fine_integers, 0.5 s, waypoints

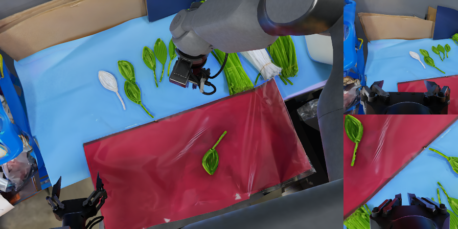R 455 -136 65, -8 0 -100, 61 79 -5, 14. L 286 194 162, 79 -15 -59, -15 -99 4, 88. Camera 123 14 1188, 23 -7 -97, -28 -96 0
45497,-13557,6454,-9881,-28968,378,1352,28641,19443,16239,27072,-1762,13615,8780

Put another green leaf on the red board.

54836,-10341,3924,-7697,-30426,-28,1464,28641,19443,16240,27072,-1761,13615,8780
